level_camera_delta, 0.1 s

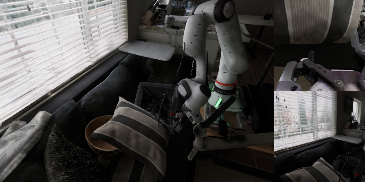R 242 790 695, -27 95 16, 37 -5 93, 88. Camera 1080, 0 59 81, 100 0 0

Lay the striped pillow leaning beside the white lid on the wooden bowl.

R494573460493497498499
